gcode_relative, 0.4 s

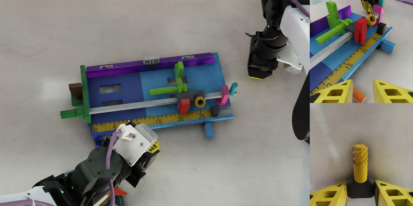R 477 -299 12, 1 3 -100, -98 22 -1, 27. L 257 -22 93, 65 -64 -40, -70 -71 0, 22. Camera 3 2 859, 40 -5 -91, -3 -100 4

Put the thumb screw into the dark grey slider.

T1 G91 G1 X-0.2 Y-0.4 Z9.1 A0.0 B-0.2 C14.0 S0.0
T2 G91 G1 X0.1 Y-0.1 Z0.3 A0.0 B0.0 C0.0 S21.3
